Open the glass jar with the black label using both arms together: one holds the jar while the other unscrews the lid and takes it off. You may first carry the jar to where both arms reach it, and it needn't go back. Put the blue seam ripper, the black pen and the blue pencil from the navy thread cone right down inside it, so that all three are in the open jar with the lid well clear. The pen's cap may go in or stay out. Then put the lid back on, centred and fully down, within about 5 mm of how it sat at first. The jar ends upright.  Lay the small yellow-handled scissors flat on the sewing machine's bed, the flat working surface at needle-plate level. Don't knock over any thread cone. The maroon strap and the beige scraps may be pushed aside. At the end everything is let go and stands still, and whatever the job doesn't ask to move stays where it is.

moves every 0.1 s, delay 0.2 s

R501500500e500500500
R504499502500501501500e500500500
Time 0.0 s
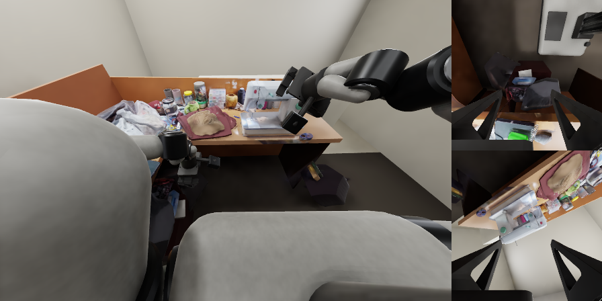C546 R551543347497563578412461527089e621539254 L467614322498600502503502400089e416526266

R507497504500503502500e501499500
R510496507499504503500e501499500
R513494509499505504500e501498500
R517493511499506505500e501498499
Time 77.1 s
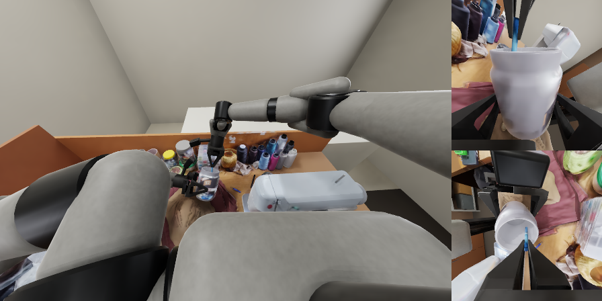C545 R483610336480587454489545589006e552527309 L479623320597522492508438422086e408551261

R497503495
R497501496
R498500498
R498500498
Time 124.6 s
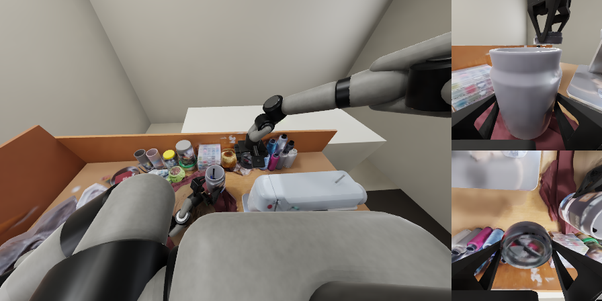C545 R523607341498600499400498491083e577508296 L487628329571499570570501429086e415574247

R478491493
R473491491
R465488487
R475491491
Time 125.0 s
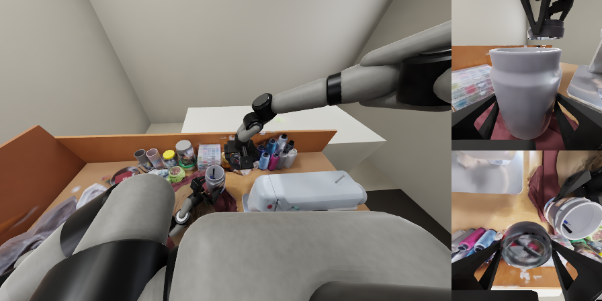C545 R511604337498600499400498491083e572506298 L487628329571499570570501429086e415574247

R478492492
R475492490
R470490489
R475491490
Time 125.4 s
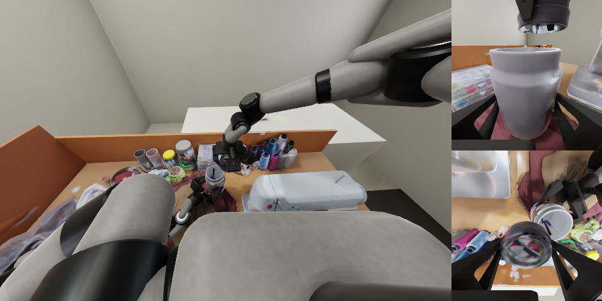C545 R500601333498600499400498490083e567505299 L487628329571499570570501429086e415574247

R485501495
R491508497
R493511497
R496511498
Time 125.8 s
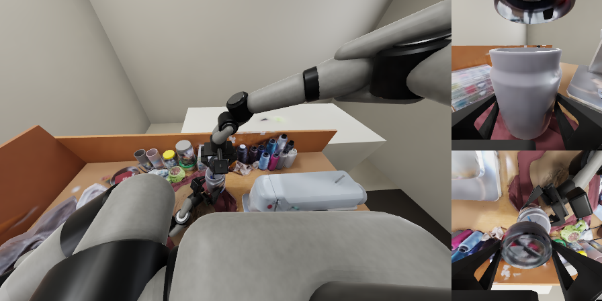C545 R490599329498600499401497489083e563505300 L487628329571499570570501429086e415574247

R499510499
R499509499
R498508500
R498508500
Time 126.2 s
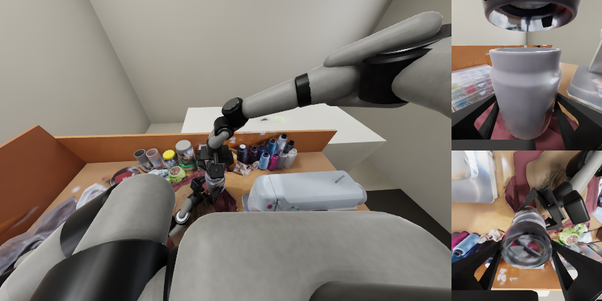C545 R487602328498600499401497489083e561507302 L487628329571499570570501429086e415574247

R499508500
R500506501
R502504501
R503503502
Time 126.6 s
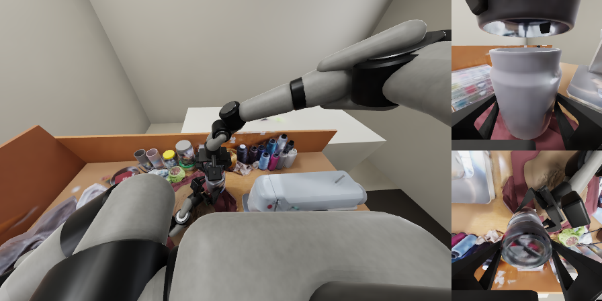C545 R486604327498600499401497489083e559509302 L487628329571499570570501429086e415574247

R503502502
R503502502
R503502501
R502501501
hold
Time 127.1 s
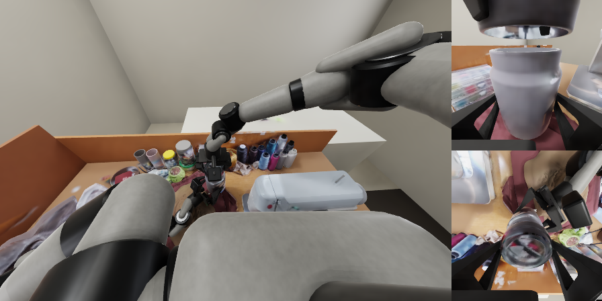C545 R486605327498600499401498490083e559509303 L487628329571499570570501429086e415574247

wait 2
R501505500
R500511500
R500513499
R499511499
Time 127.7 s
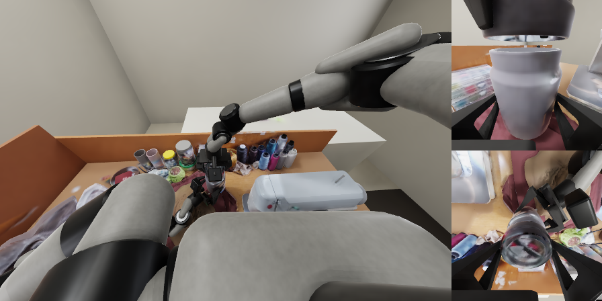C545 R486606328498600500400498490083e559510303 L487628329571499570570501429086e415574247

R500510499
R500509498
R500507498
R500508499
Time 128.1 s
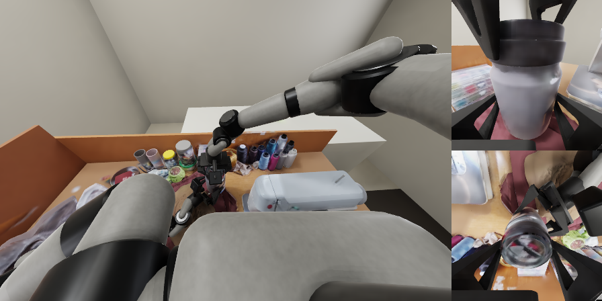C545 R486611328498600500400498490083e558513304 L487628329571500570570501429086e415574247

R500507498
R501507498 L502497501
R502505499 L503495501
R502505499 L502494501
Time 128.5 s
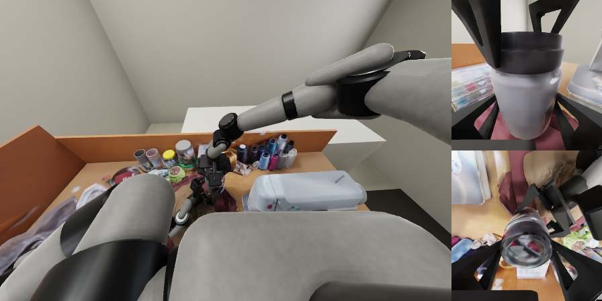C545 R486613328498600499401498490083e558514304 L486629329571501570570501429086e415574247

R501504499 L502494502
R502503499 L503494501
R502502498 L503494501
R502502498 L502494501
R502501498 L502494501
R502500498 L502494501
R500500500 L502494501
L502495501
R500499499 L502495501
R501498499 L502495500
R501498498 L502496500
R501497498 L502496500
R501497498 L502496500
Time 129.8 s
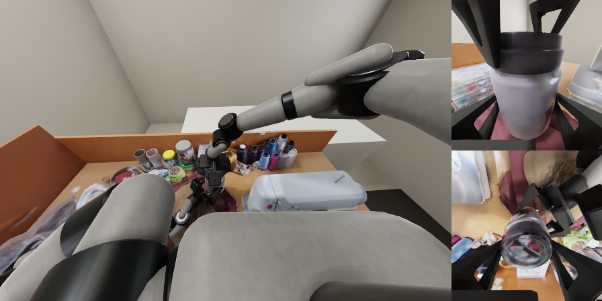C545 R486613328498600500401498490083e557514304 L486629329570501571571501430086e415574247

R501497498 L501497500
R501497498 L501498500
R502497498
R502497498
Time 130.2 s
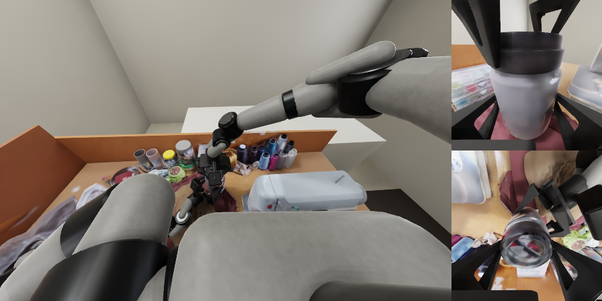C545 R486612328498600500401498490083e557513304 L487628330570500571571501430086e415574247

R501497498
R501496497
R501496497
R501497497 L499502499
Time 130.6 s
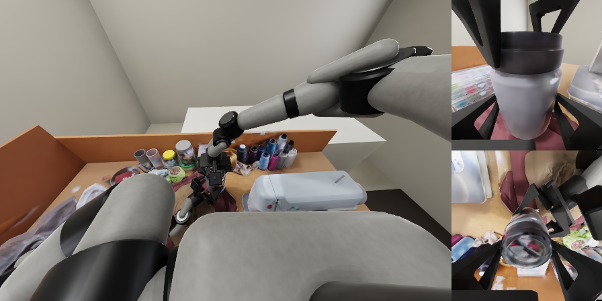C545 R486612328498600501401498490083e558513304 L487627330571499571571501429086e415574247

R500497498 L498503499
R500497498 L498503499
R500498498 L498502500
R500498498 L498502499
R500498498 L498502500
R500498499 L498502500
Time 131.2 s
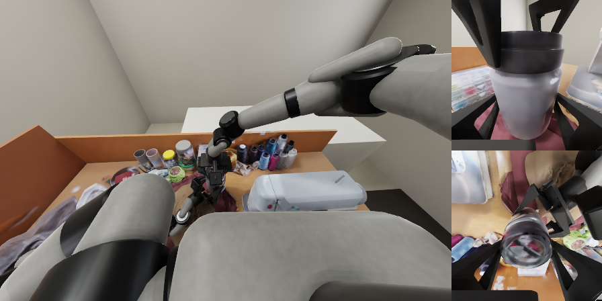C545 R487611328498600500401498490083e558512304 L488627330571499570570501429086e415574247

L498502500
L498503500
L498502500
R500499499500523501490 L498502500
R500499499500547500490 L498502500
R500499499499555500490 L499502500
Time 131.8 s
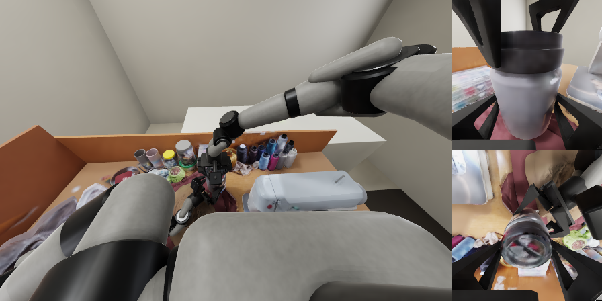C545 R487611328498600500400498497083e559513304 L488627329571499570570501429086e415574247

R501500499498554500490 L499503500
R500500499499552500490 L498503500
R499500499499551500490 L497503501
R499500499499540500490 L497502501
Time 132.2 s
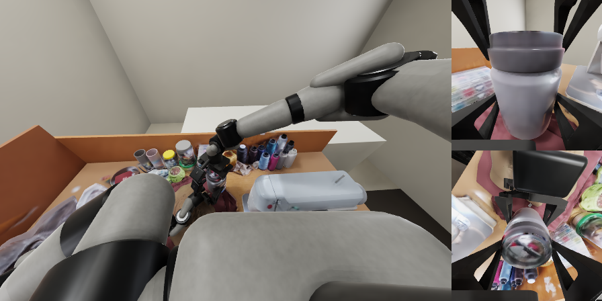C545 R487611328498600500427499568083e560515304 L488627329572498569569502428086e415574247

R500500500500500500490 L497502501
R500500500500500500490 L497502501
R501497499500506499490
R500499500500505499490 L498501501
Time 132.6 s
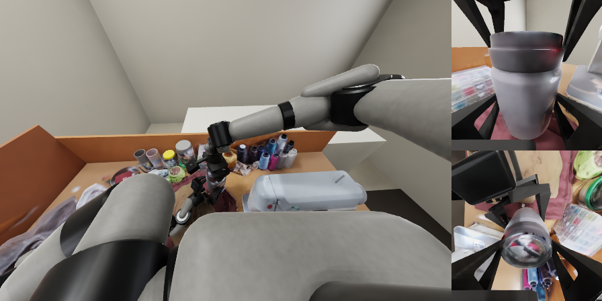C545 R487611328497600499456499590083e560521306 L488627329572499570570502428086e415574247

L498501501
L498501501
L498501500
hold
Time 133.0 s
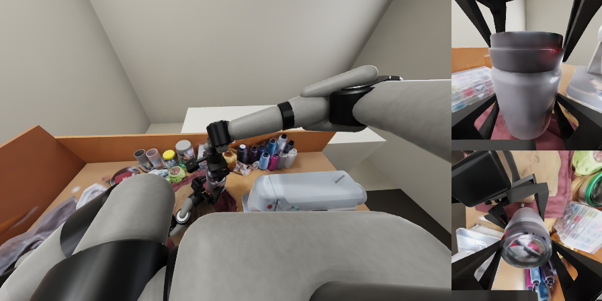C545 R487611328497600500460499592083e559522307 L488627329572498570570502428086e415574247

hold
hold
hold
hold
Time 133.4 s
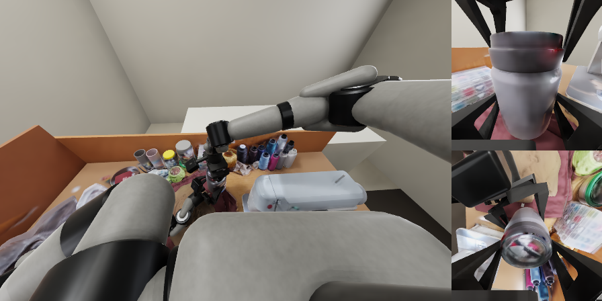C545 R487611328498600500460499592083e559522307 L488627329572498570570501428086e415574247

L499500500500499500514
L499500500500499500505
hold
hold
